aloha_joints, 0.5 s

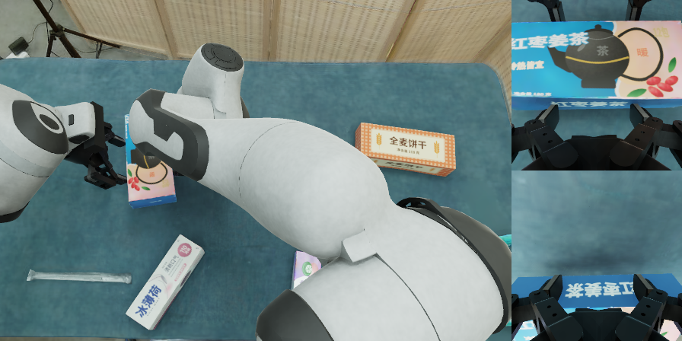R joints 22 41 9 -96 27 138 41, 572 154 76, -13 39 -91, -97 -22 4, 81. L joints 4 22 4 -125 -44 139 76, 549 266 83, 8 -42 -90, -97 -22 2, 83. Camera 240 -29 852, 36 0 -93, 2 -100 1
[0.066, 0.381, 0.073, -2.189, -0.770, 2.431, 1.323, 0.98, 0.383, 0.716, 0.161, -1.671, 0.467, 2.409, 0.724, 0.96]

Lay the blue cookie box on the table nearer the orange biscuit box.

[-0.036, 0.370, -0.032, -2.263, -0.889, 2.589, 1.267, 0.98, 0.246, 0.606, 0.195, -1.883, 0.560, 2.476, 0.510, 0.96]
